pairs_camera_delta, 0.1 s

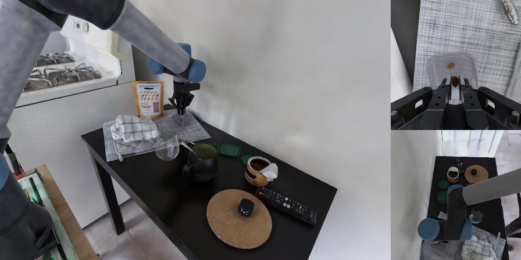R -68 -91 956, -5 84 54, -83 27 -49, 10. Camera 515, 5 -84 -54

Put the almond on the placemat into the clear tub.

position x=-1 y=+22 z=+15 rotation rx=+0.0 ry=+0.0 rz=-0.1 grip=-10
